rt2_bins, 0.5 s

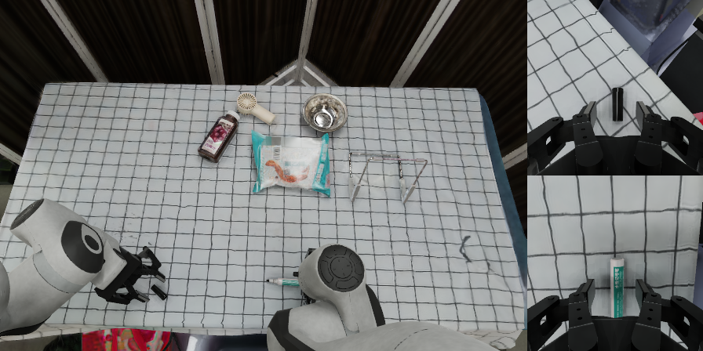R 293 -156 36, 0 1 -100, -100 3 0, 46. L 265 221 35, -31 -45 -84, -82 57 0, 46. Camera 240 -38 856, 37 0 -93, 4 -100 1

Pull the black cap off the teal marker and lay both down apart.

0 128 128 187 128 127 128 87 146 154 177 128 128 128 86
